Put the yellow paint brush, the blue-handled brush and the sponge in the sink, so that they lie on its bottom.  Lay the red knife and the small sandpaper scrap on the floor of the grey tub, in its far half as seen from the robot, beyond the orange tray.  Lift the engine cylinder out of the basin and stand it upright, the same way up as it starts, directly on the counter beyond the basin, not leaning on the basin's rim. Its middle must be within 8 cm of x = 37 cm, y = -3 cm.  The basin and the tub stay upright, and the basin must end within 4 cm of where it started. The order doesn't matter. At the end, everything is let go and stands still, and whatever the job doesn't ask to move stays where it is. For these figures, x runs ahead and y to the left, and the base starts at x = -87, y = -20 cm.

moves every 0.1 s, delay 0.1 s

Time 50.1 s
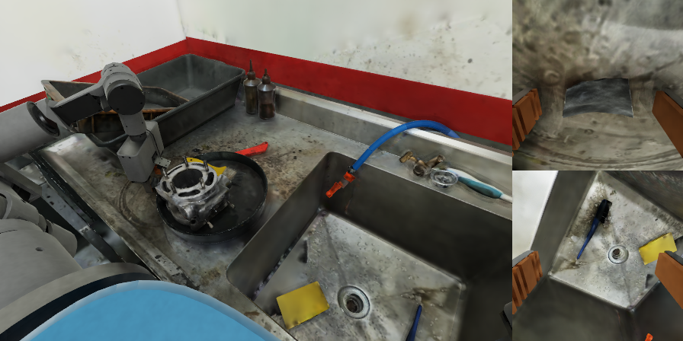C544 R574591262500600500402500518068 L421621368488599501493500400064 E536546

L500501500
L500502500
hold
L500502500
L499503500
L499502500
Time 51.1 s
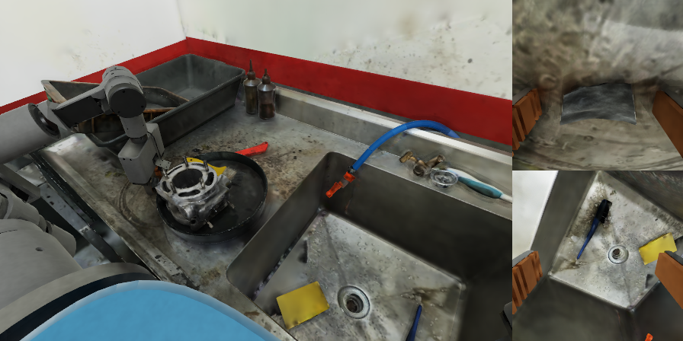C544 R574591262500600500402500518068 L421623368488599501493500400064 E536546

L500503500
L500500500
hold
L500500499
hold
L500501500500500500494
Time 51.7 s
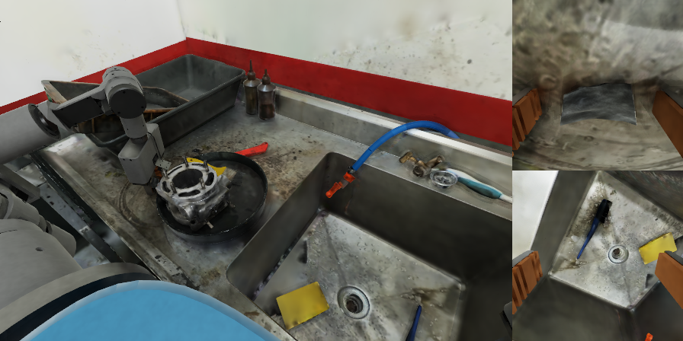C544 R575590262500600500402500518068 L421623369488599502493501400063 E536546

L500501500500500500494
L500500500500500500489
L500500500500500500489
L500501500500500500489
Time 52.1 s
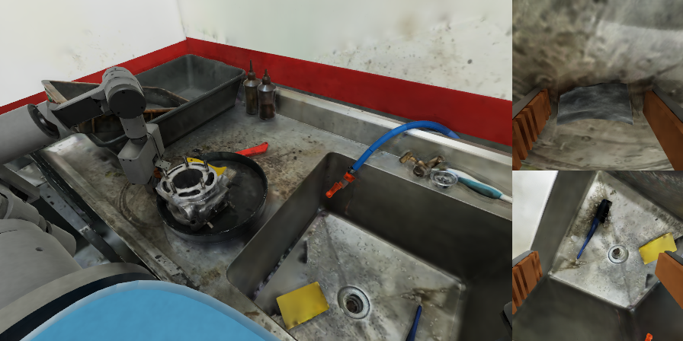C544 R575590262500600500402500518068 L421623368488599501492501400050 E536546

L500501500500500500489
L500500500500500500489
L499500500499500500489
L500501500499500500489
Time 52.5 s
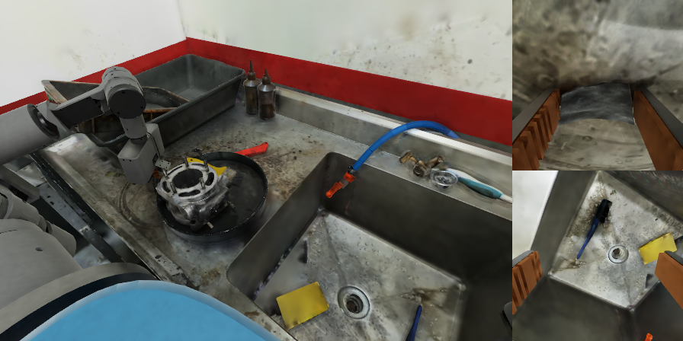C544 R575590262500600500402500518068 L421623368488599501493501400040 E536546

L500501500500500500494
L500500500500500500494
L500500500500500501494
L500501500500500501504
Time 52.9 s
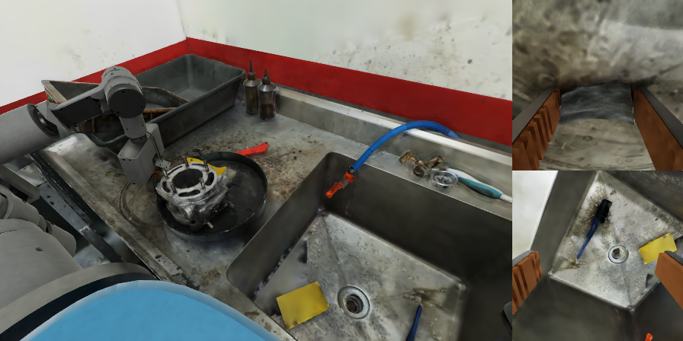C544 R574590262500600500402500518068 L421623368488599502493501400040 E536546

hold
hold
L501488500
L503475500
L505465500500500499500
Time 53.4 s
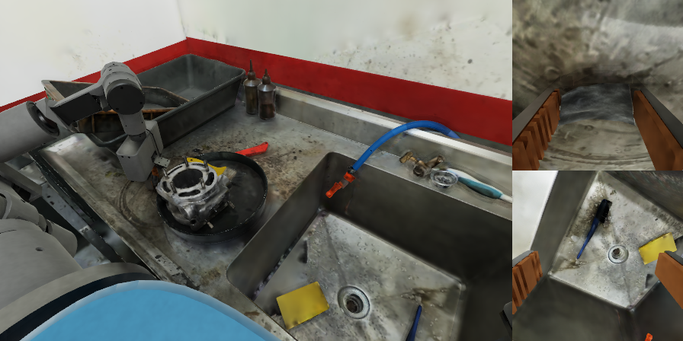C544 R574590262500600500402500518068 L421619369488599502493501400040 E536546

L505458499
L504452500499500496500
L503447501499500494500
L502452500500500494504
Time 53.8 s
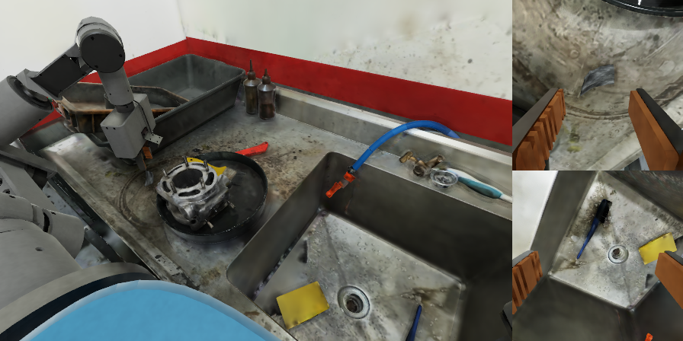C544 R574591262500600500402500518068 L423600368492600501493500400035 E536546

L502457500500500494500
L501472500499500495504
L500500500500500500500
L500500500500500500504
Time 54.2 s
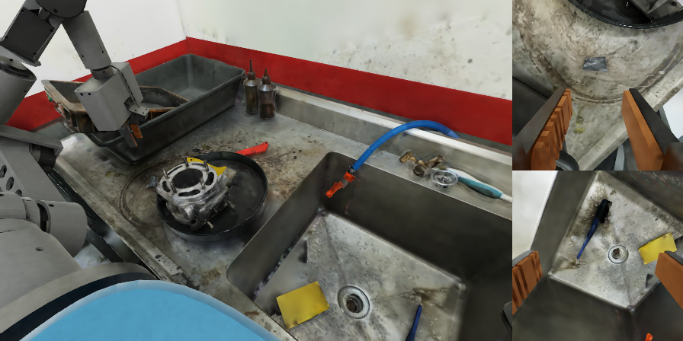C544 R574591262500600500402500518068 L423586368499600500493500400027 E536546

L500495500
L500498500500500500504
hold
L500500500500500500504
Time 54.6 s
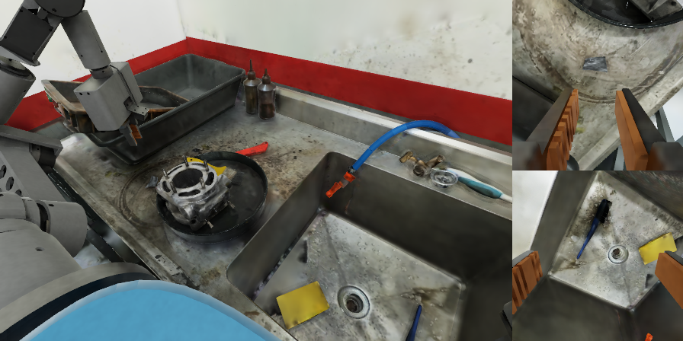C544 R574591262500600500402500518068 L423585368500600500493500400020 E536546

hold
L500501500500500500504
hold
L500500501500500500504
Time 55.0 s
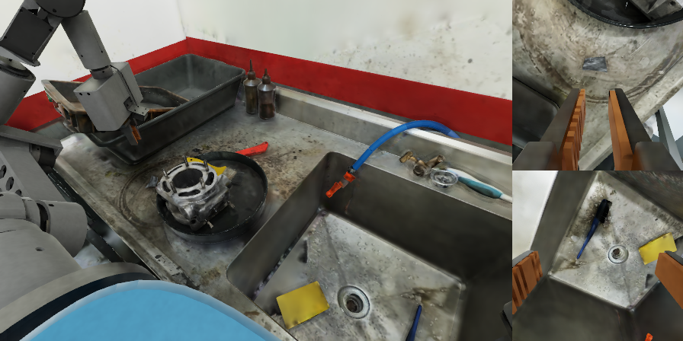C544 R574591262500600500402500518068 L423585368500600500493500400012 E536546

hold
L501500500500500500504
hold
L500501500500500500504
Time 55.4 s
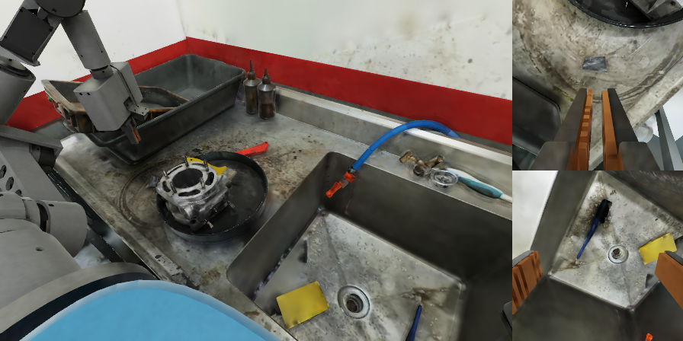C544 R574591262500600500402500518068 L423585368500600500493500400005 E536546

hold
L500500500500500500504
hold
hold
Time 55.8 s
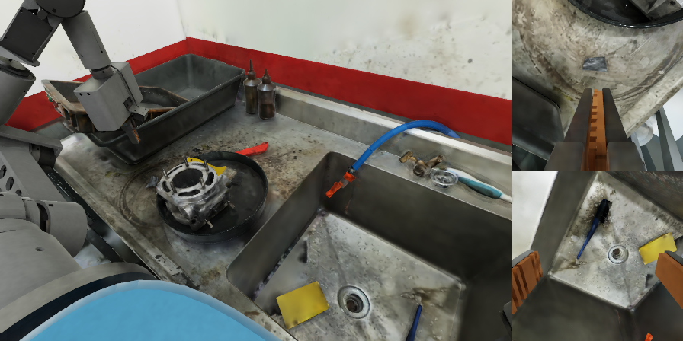C544 R574591262500600500402500518068 L423585368500600500493500400000 E536546

hold
L498512501500505500500
L496523501500509500500
L494531501501511500540
L493536501501514500540
L494528500500510500538
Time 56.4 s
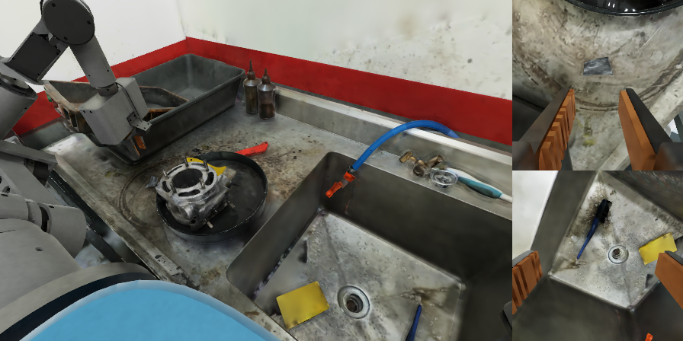C544 R574591262500600500402500518068 L422595369501600501477501403032 E536546

L496518500500506500522
L498509500500503500500
L500502500
hold
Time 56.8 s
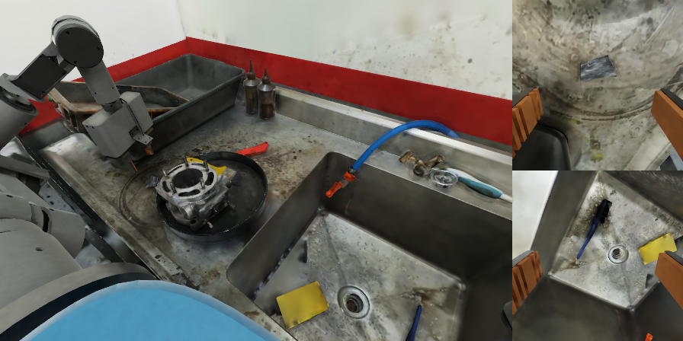C544 R574591262500600500402500518068 L420602369501600501469501405062 E536546

hold
L500512501
L500525501500499500500
L499531500
L499534500500499500500
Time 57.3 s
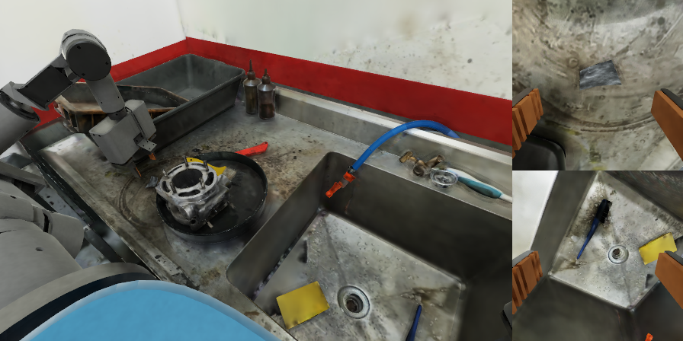C544 R574591262500600500402500518068 L421609369501600501470502405062 E536546

L500528500
L500521500
L499514501
L499510500
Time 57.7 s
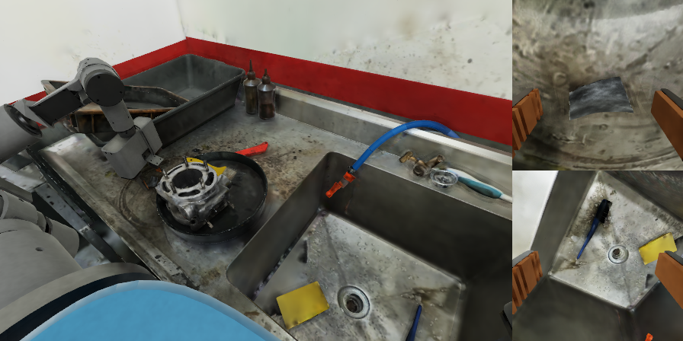C544 R574591262500600500402500518068 L421620369501600501470502404062 E536546

L500506500
hold
hold
hold
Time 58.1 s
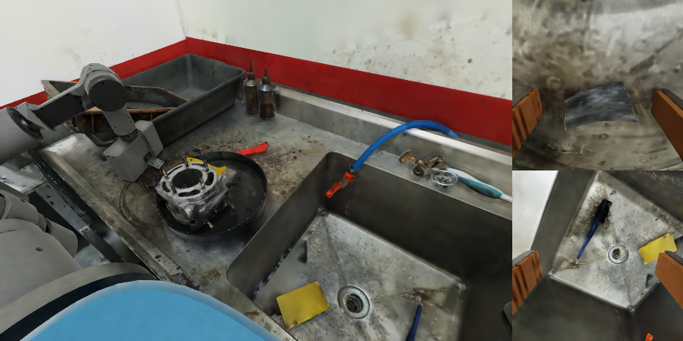C544 R574591262500600500402500518068 L421622369501600501470502404062 E536546

hold
L500502500
L500502500
L500502500
L500503500
L500502499
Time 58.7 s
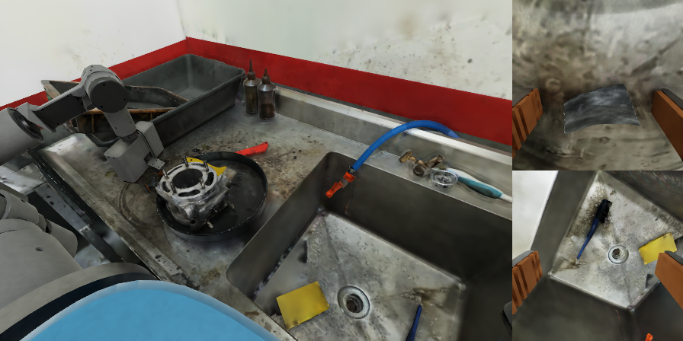C544 R574591262500600500402500518068 L421623369501600501470502404062 E536546

L500502499
L499502500
L500500500
hold
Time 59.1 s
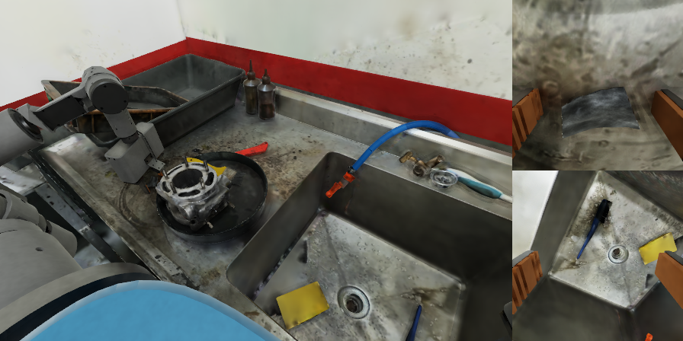C544 R574590262500600500402500518068 L421623369501600501470502404062 E536546

L500500500
L500499500
hold
L499500500500500500495
L500500500500500500495
L500500500500500500493
L500500500500500500493
L500500500500500500493
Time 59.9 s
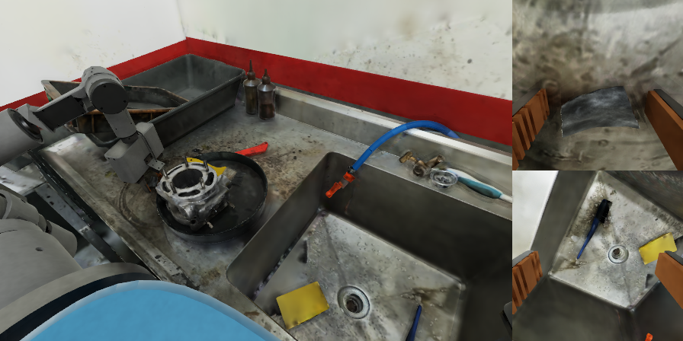C544 R574590262500600500402500518068 L421623369501600501470502405053 E536546

L500500500500500500493
L499500499500500500493
L500500499500500500493
L500500500500500500493
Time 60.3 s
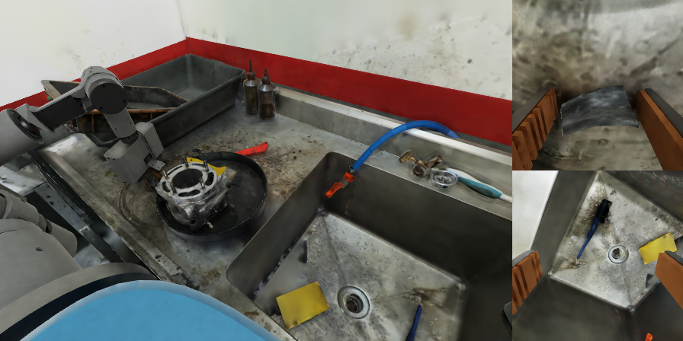C544 R574590262500600500402500518068 L421623369501600502470502405043 E536546

L500500500500500500493
L500500500500500500493
L500501500500500500493
L500501500500500500495
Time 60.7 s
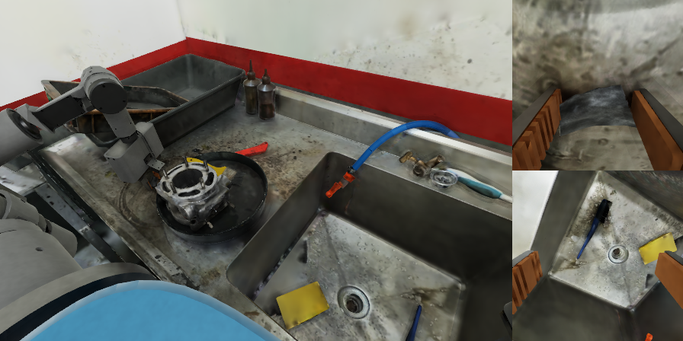C544 R574590262500600500402500518068 L421623369501600502470502405039 E536546

L499500500499500500495
L500500500499500500506
hold
hold
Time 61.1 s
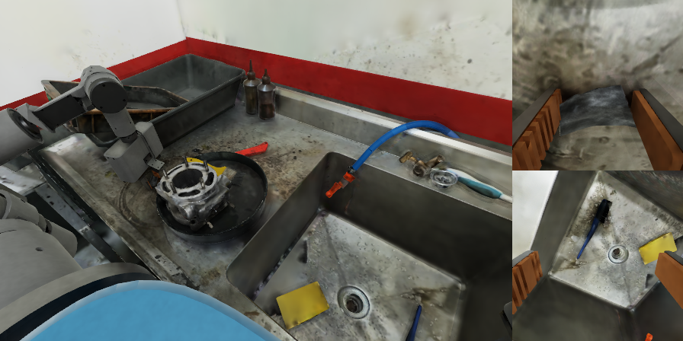C544 R574590262500600500402500518068 L420623370501600501471502404039 E536546

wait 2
L500488500
L500475499
L500464499
L500457499
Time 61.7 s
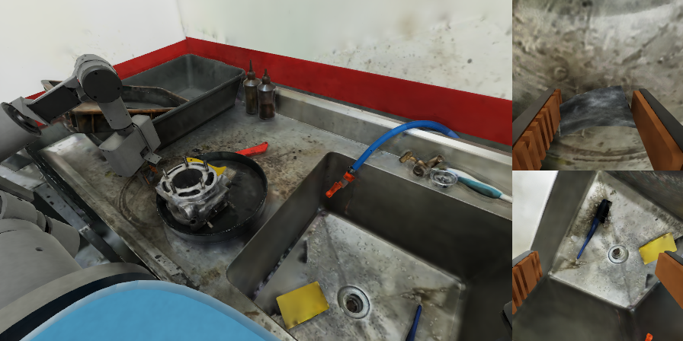C544 R574590262500600500402500518068 L420615369501600501470501405039 E536546

L503451499
L504448498
L504452498500500501500
L505457497
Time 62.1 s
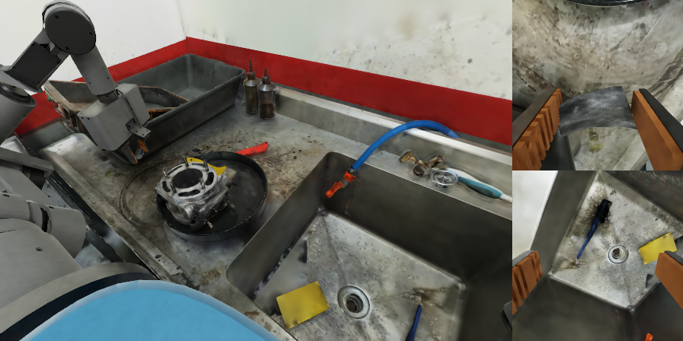C544 R574590262500600500402500518068 L421592368500600501471501404039 E536546

L504472498
L502485500
L501493500
hold
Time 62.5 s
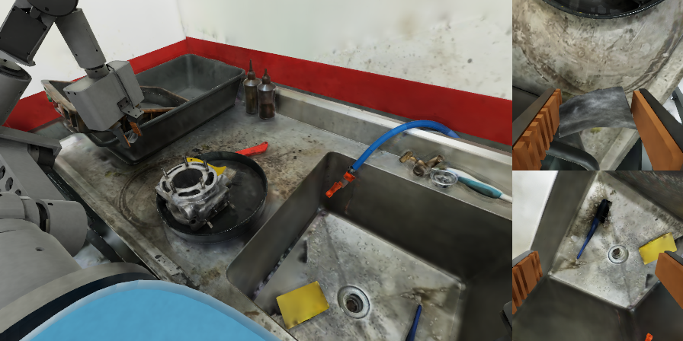C544 R574590262500600500402500518068 L422583368500600501470501404039 E536546

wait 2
B501501494
B502503489
B503504484
B504505482
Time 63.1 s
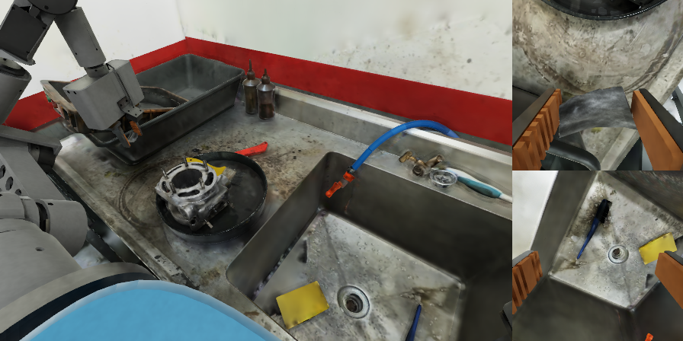C544 R575590262500600500402500519068 L423583368500600501470501405039 E536546

B504505480
B504505480
B504505480
B504505480
